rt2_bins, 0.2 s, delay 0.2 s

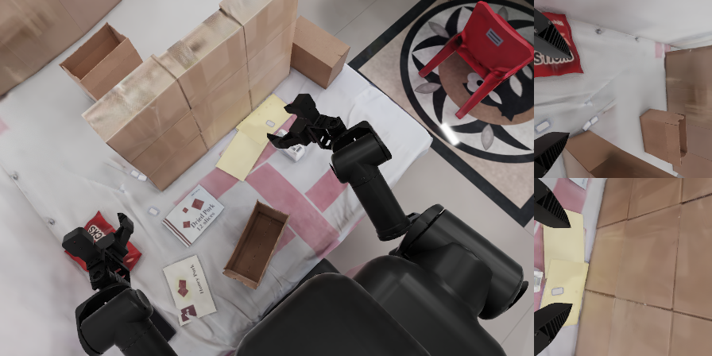R 475 -336 192, 78 23 -58, 27 -96 -1, 94. L 578 210 183, 79 -16 -59, -17 -98 4, 94. Camera 170 -21 1101, 20 -19 -96, -68 -73 0

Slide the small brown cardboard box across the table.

0 144 173 150 123 116 170 0 128 128 128 128 128 128 0
